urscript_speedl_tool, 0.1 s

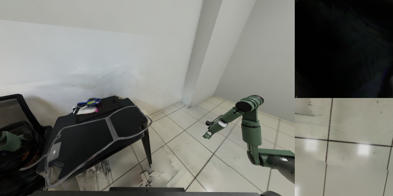R 449 540 408, -1 96 29, 75 -19 63, 75. L -881 615 343, -28 92 29, -64 -40 65, 75. Base. Camera 536, 0 50 87, 100 0 0

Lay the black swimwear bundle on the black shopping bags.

speedl(in_tool([0.000, 0.000, 0.000, 0.00, 0.00, 0.00]), a=5) # right
rq_move(0) # right
speedl(in_tool([0.008, -0.004, 0.003, 0.00, 0.00, 0.00]), a=5) # left
rq_move(16) # left
set_base([0.000, 0.000, 0.00])
